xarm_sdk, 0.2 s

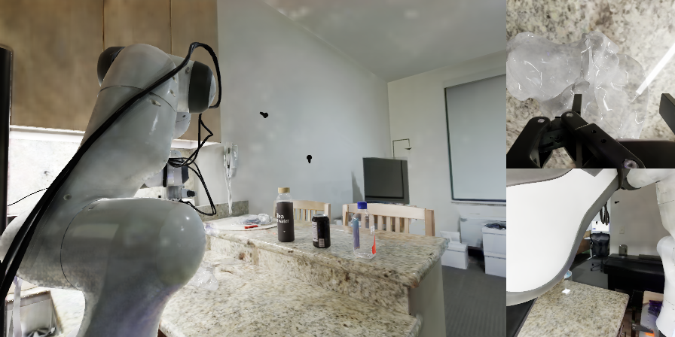R 351 507 327, 2 0 -100, -53 85 -1, 75. Camera -87 -350 569, 71 70 3, 70 -71 -4
arm.set_servo_cartesian([350.9, 506.7, 327.1, -179.3, 0.8, -148.3])
arm.set_gripper_position(722)

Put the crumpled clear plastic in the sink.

arm.set_servo_cartesian([351.6, 508.8, 290.8, -179.6, 0.0, -148.3])
arm.set_gripper_position(716)
